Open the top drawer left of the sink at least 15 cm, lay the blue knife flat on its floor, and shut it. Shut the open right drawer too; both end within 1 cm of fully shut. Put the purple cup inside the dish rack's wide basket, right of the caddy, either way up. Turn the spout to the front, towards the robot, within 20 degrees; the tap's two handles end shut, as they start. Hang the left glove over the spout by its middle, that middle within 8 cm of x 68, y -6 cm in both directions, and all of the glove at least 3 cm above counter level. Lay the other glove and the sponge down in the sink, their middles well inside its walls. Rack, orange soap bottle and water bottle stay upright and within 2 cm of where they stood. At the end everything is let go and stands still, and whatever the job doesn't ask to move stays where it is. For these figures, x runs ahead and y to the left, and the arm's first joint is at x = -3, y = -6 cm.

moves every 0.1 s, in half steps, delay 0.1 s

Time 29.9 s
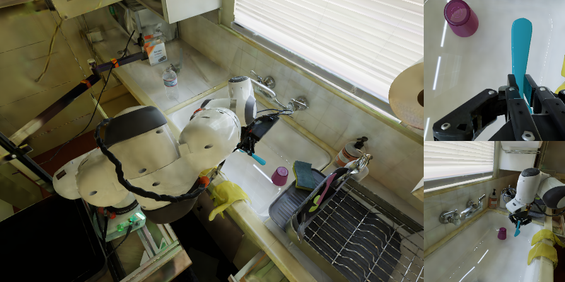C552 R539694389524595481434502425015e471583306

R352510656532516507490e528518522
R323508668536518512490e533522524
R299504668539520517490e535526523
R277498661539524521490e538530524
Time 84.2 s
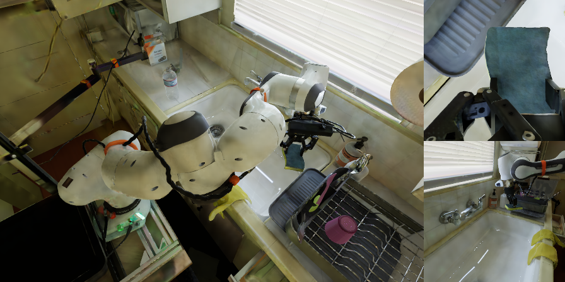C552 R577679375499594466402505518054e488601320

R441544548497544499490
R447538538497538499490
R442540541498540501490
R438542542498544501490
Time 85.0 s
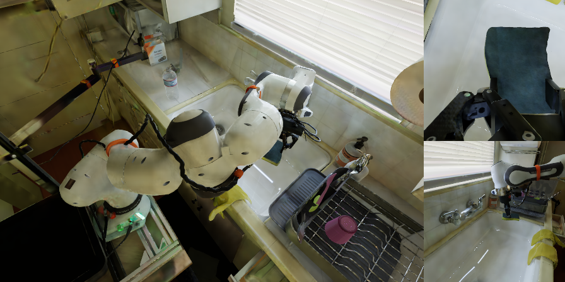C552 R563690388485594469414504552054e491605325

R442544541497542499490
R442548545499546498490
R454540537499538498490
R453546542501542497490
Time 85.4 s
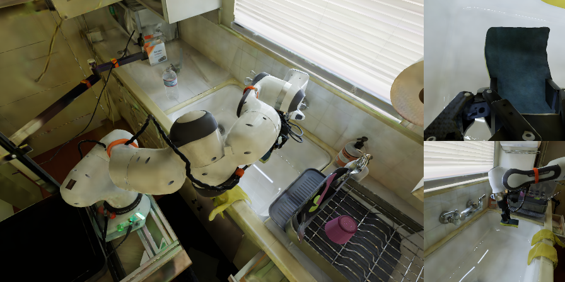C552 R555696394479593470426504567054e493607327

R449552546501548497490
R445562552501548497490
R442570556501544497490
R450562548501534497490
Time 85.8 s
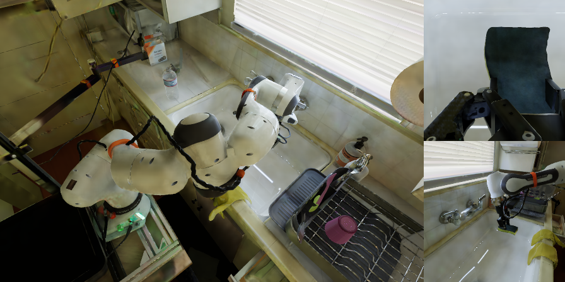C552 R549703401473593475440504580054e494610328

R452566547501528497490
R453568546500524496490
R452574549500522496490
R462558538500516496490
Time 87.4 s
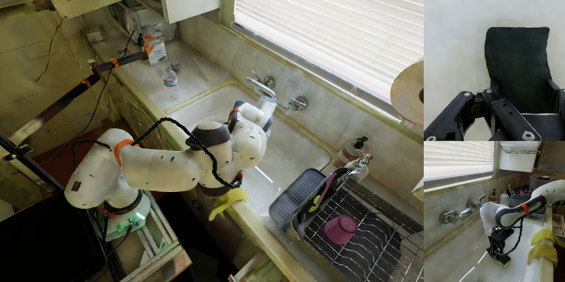C552 R531742419468593481464506593054e498629337

R502534514502506495490
R504526514501506493490
R503520512501506493490
R502514510502506495535
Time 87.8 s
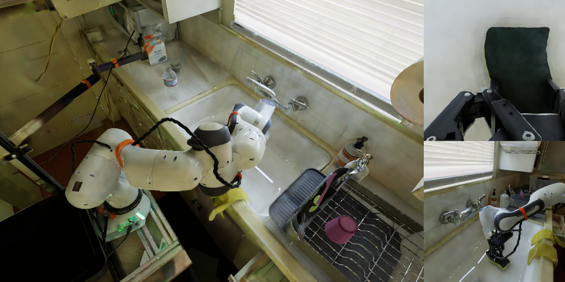C552 R531746420468593481464507593054e498632339

R501510511502504495535
R501508511502504495535
R501506511502504495527
R502506510502504495518
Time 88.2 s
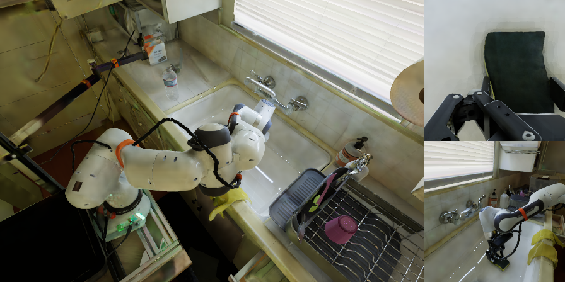C552 R531747420468593481465507593075e498632339

R502506510502504495510
R500504509500504496500
R498504505
R497502504
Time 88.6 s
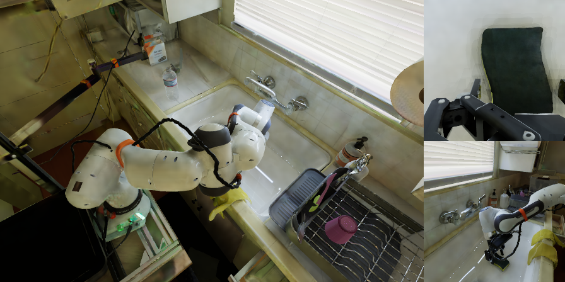C552 R532748421469593482466507594088e498633339

hold
hold
R498498496
R498498496
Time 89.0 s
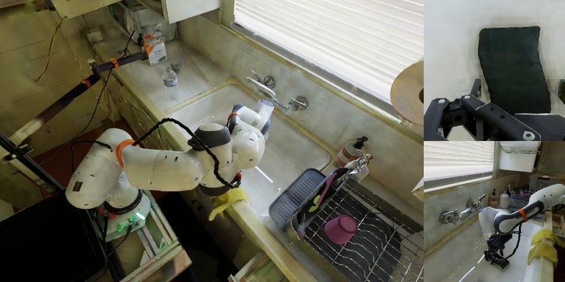C552 R532748422470594482467507594088e498632339

R494452492
R491408485
R486370471500504500500
R482348453498506501500
R476352440496520502500
R473366433495534503500
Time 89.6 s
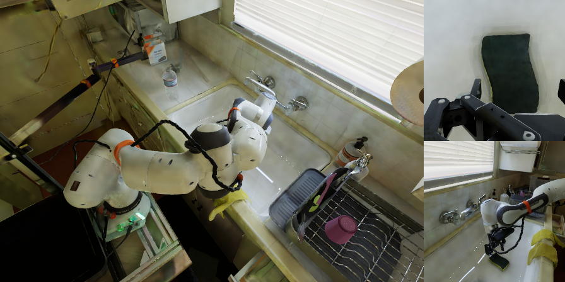C552 R532734421470594486470505595088e498625333

R468368427493540503500
R463362422494542505500
R463360422494540505500
R464362424493538503500
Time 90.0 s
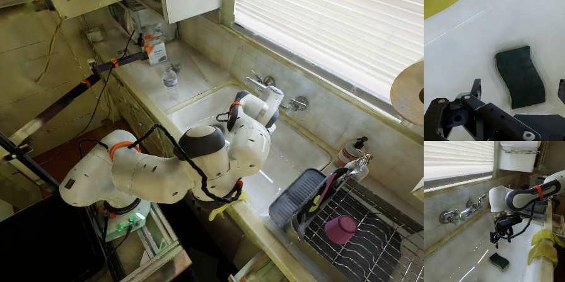C552 R531716414468594493490504599088e494614321

R466382432493530503500
R466402443493524503500
R470424455493518503500
R474438464493514503500
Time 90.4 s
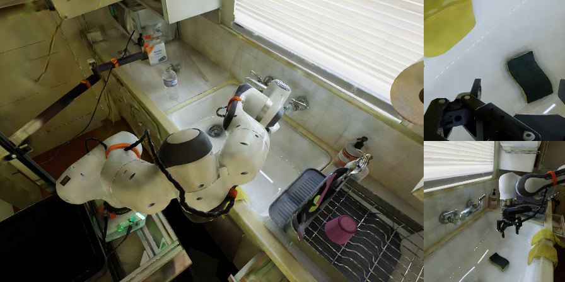C552 R529701406467594498507504600088e488605311

R477448471495510503500
R479454474495508504500
R480460476495506504500
R483464477495504504500
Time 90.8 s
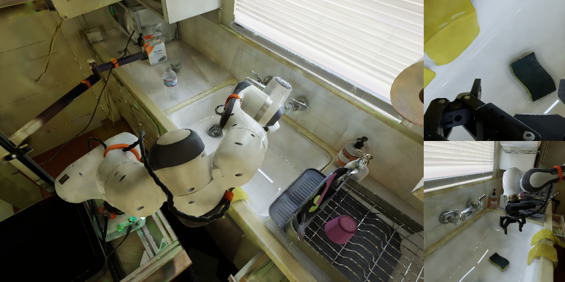C552 R527696404467594500513505599088e485601307

R484470481495502504500
R486474484495500504500
R486476484
R487476486
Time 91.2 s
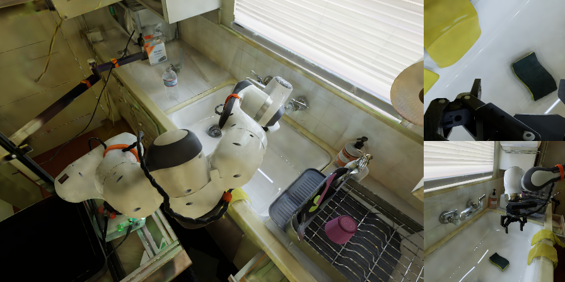C552 R527694403467594500515505599088e484600306

R487476486
R490478487
R495486489
R497494495
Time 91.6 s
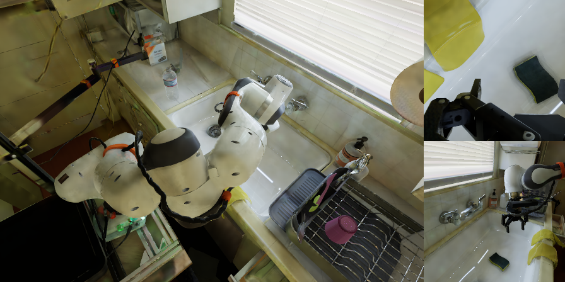C552 R526692402465594499515507599088e483599306

hold
hold
hold
hold
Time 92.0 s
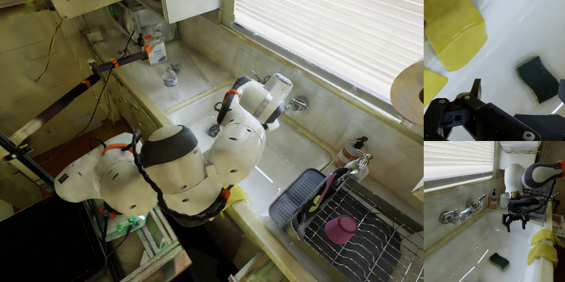C552 R525691401465594498515508599088e482598307

hold
hold
hold
hold
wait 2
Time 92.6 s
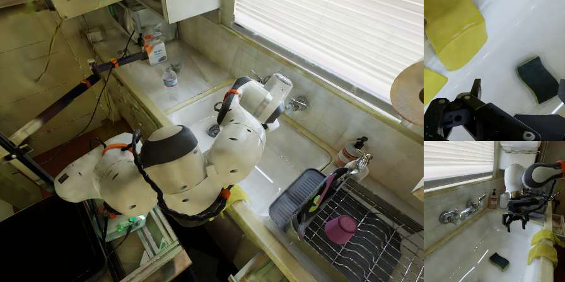C552 R525691401465594498514507599088e482598307

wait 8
R503498501
R505498496499502498500e497498495
R503496479500508496500e487498477
R503492454499516494500e473496453
R500486425498526490500e453492423
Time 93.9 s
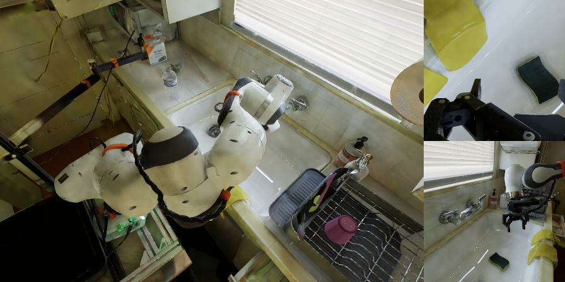C552 R526691400465594499515507599088e482598305

R494480399497536484500e429490396
R486478381495544480500e407488378
R475476372495548476500e383488369
R464476369494552474500e363490370
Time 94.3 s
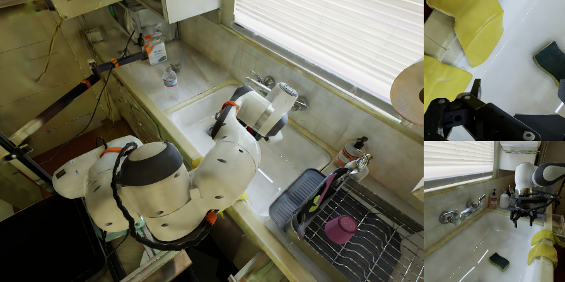C552 R527688385469595502531508595088e473597293

R456476368493554470500e347490378
R447478374492556469500e336490392
R443480383492556469500e329490410
R439484394490552469500e332490429
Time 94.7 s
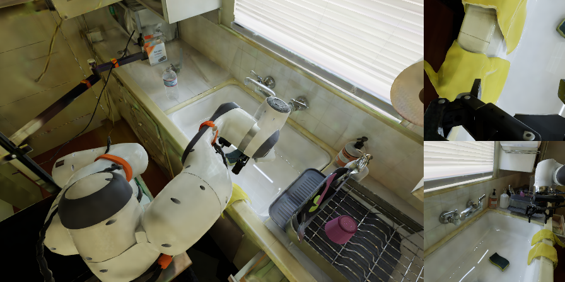C552 R523685363481598504555507583088e453595277

R441488408488548470500e341490449
R447492425490542474500e360492466
R455494446492534477500e384494480
R467498467493524481500e417496488
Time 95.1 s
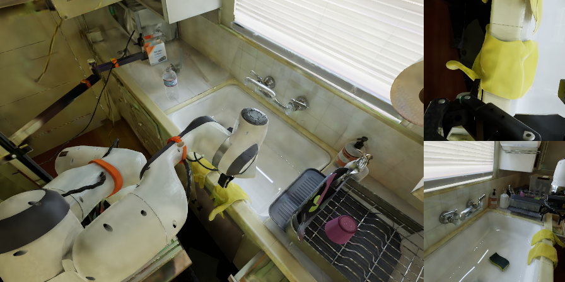C552 R516683348493600502573504568088e433593269

R480498485496516486500e449498495
R490500498495510489500
R495498504497506493500
R500498504497504493500
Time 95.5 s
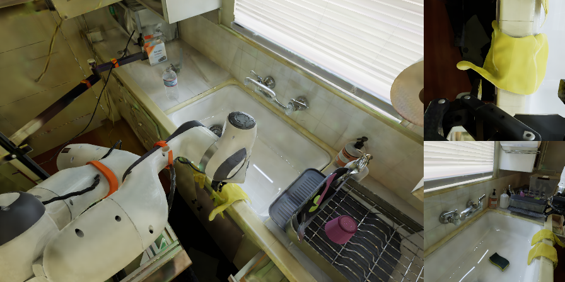C552 R513683345497600501577502563088e425593267

R500498504497504493500
R500498504497504493500
R499498503497504495500
hold
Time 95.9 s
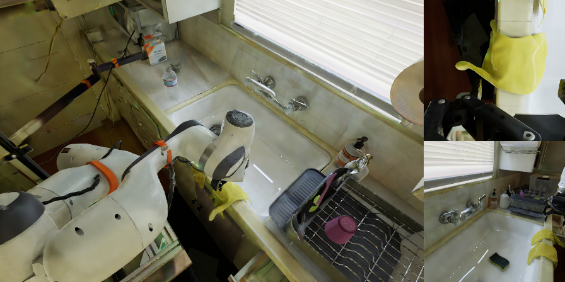C552 R513682345498600500578501562088e425593268

hold
R500500496
R500500496
hold
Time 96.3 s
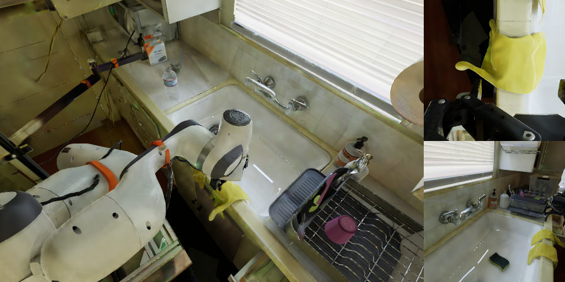C552 R512682345500600500579500561088e424593268

hold
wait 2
R503530501
R507560501
R507580501
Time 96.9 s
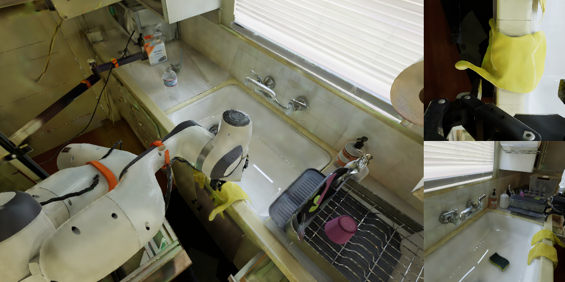C552 R513683345500600500579500561088e424593267

R508594503
R507596506
R506586504
R505576502
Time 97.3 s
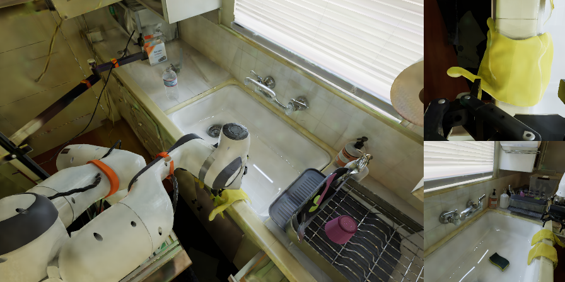C552 R513695345501600501579499562088e428594267

R504560500
R504550500
R504540500
R506534499
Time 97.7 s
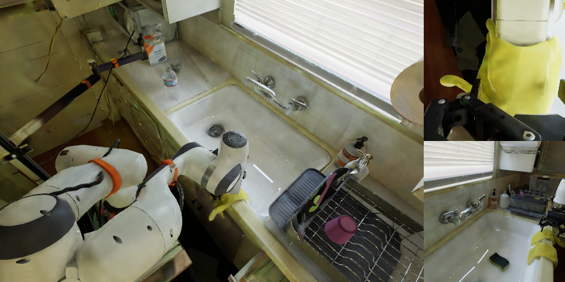C552 R513703346500600501579499562088e432595267

R506528499
R505524497
R505520497498500501496
R505516496
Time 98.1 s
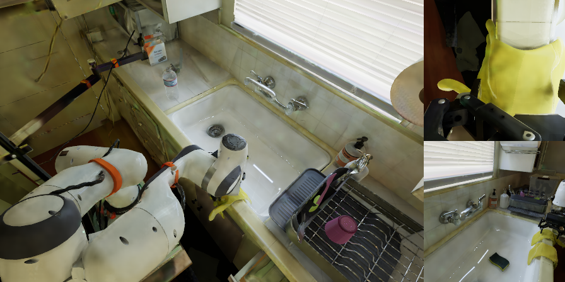C552 R513706346500600501578499562088e433596267

R505512496496500502490
R505508497496500502494
R505502497496500502491
R504498498496500502495
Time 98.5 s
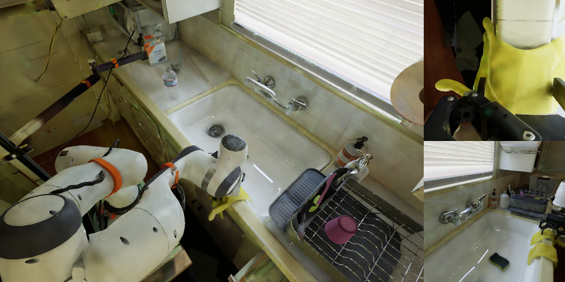C552 R513706345500600501578499562078e433595267

R504492498496500502490
R504486500498500501494
R504480498498502501489
R504474498499502503490
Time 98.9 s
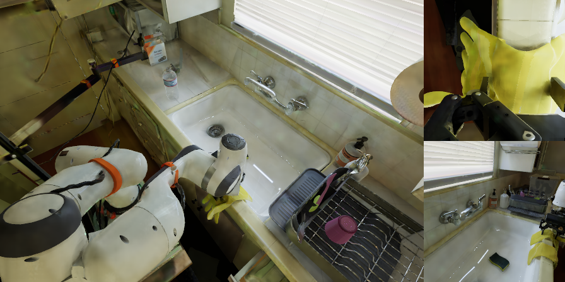C552 R513706345501600500578499562072e433595268

R504470498499502503483
R504470498499502503486
R504468500499500503476
R510470502498498501483
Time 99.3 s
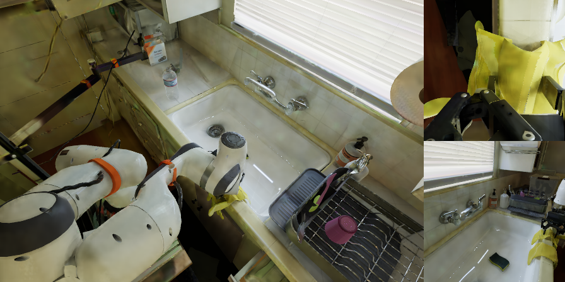C552 R513703345501600500579499561056e431594268

R510476502499498503472
R504478500500498504481
R500486496498498505460
R497492493499498507466
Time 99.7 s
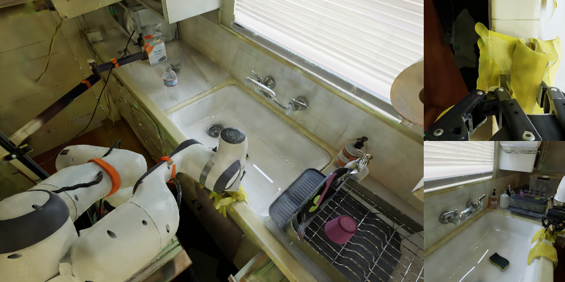C552 R514699346503600501579497561030e430593268

R496496491499498507475
R494498492497498508478
R494498492497498508479
R494498492497498508479
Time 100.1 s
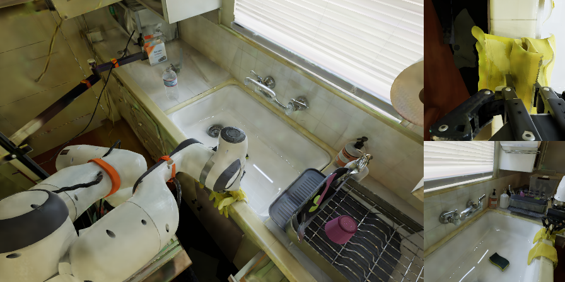C552 R514699346503600501579497561021e430593268

R497498493498498505490
R497498495
hold
hold
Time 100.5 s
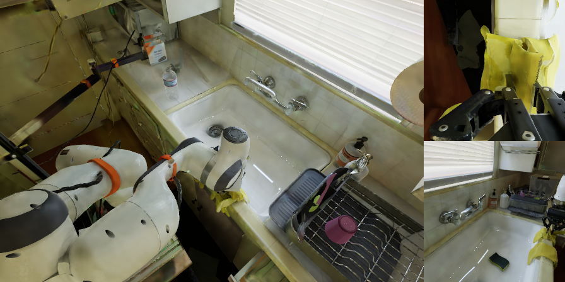C552 R514698345500600500579499561021e430593268

R504466503
R510432506
R519402513
R528390518
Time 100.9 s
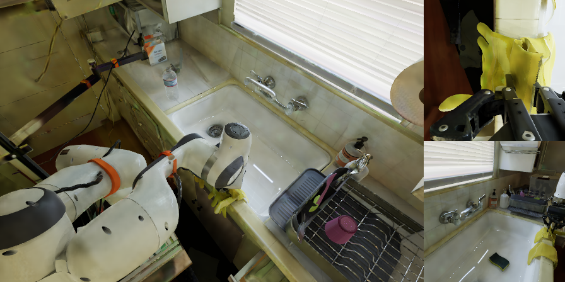C552 R514693346499600499579501562021e430592269

R540386523
R549386528
R555398532
R558410534
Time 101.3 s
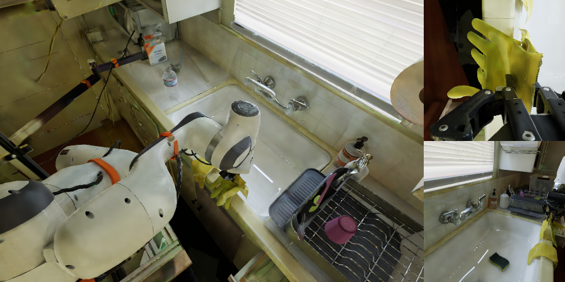C552 R519676349500600500578500562021e430589271

R553430528
R547444520
R538456511
R531466505
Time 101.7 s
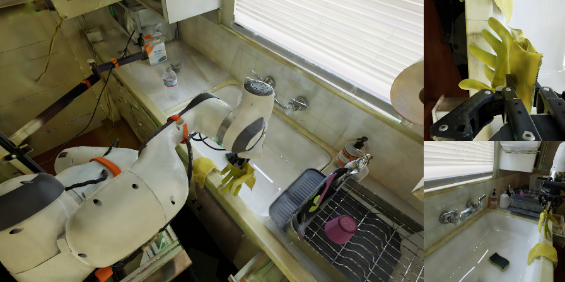C552 R525665355500600502578499563021e436588273

R527474501
R523480498
R520484495
R517488494
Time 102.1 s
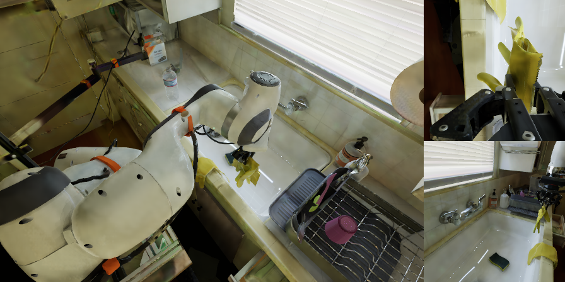C552 R528661357500600501578499563021e438586275

R514492493
R512496492
R509498491
R509500491
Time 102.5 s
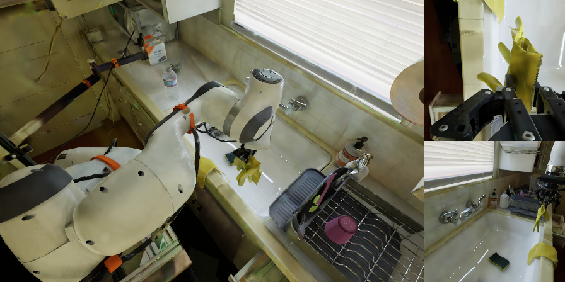C552 R529660357500600501578499563021e439586276

R508500489
R509500491
R506502493
R505502496
R501504497
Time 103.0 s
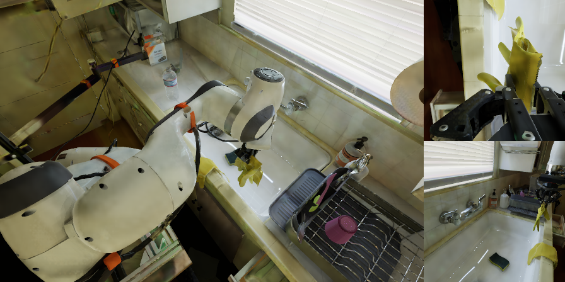C552 R530659356501600500578500562021e439585277

R500504500
R500504500
hold
hold
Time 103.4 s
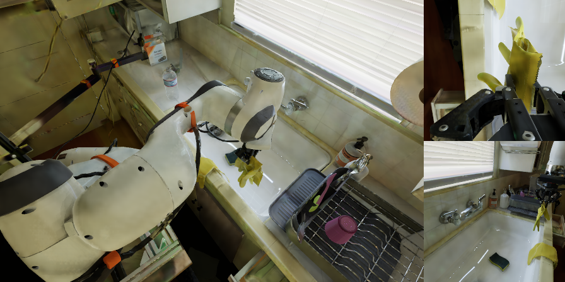C552 R530660356500600499579500562021e439584277

hold
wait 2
R513522518
R527542534
R541562549
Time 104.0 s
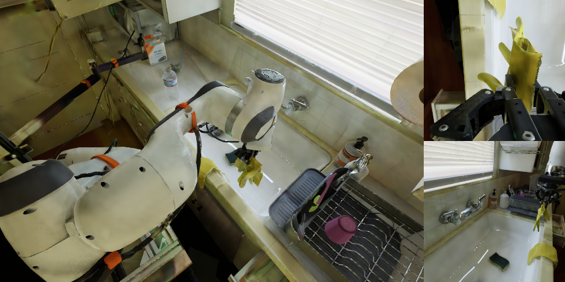C552 R530661356499600500579501562021e440585278

R541554545
R543560539
R543566535497502495490
R544578537497504493490
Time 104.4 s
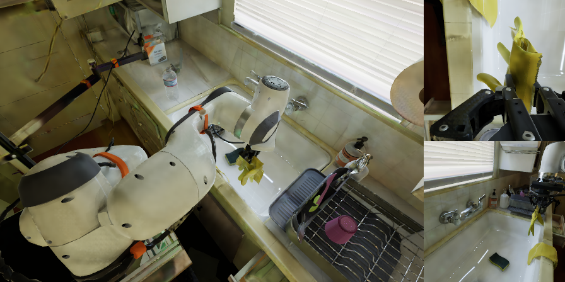C552 R534670363497600501578501563021e448585281

R536566529497504495490
R530572526497504493490
R525576524497504493490
R522588523498502492490
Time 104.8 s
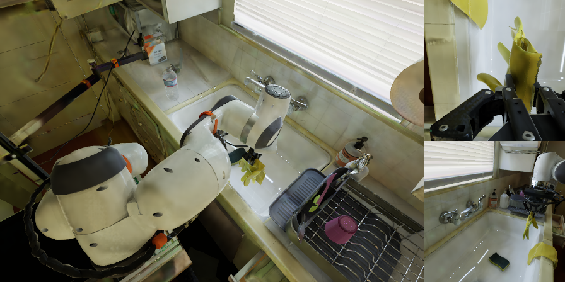C552 R538680367497600501578502563021e456586285

R517574521499502494490
R513578523
R511582524500502496490
R513594527
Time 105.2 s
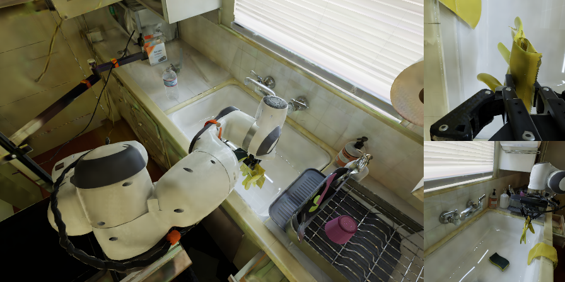C552 R540690368498600500578502563021e460588287

R508578527
R512578539
R519580549505502496490
R522586556505502496490
